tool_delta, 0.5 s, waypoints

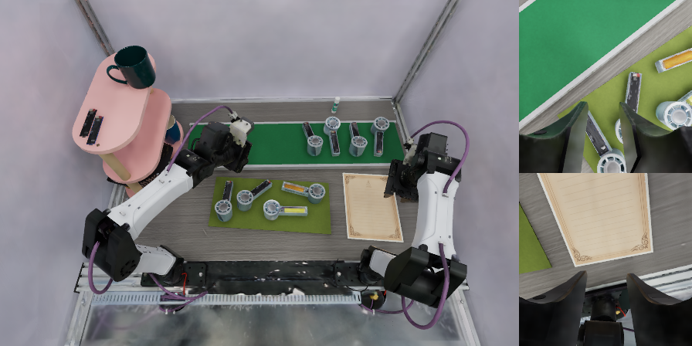R 393 781 363, 10 94 32, 96 0 -30, 43. L -71 758 490, 48 61 63, 79 0 -61, 33. Camera 966, -2 87 49, 100 2 0

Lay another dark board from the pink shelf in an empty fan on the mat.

R500500500500500500501 L547408343543494467500
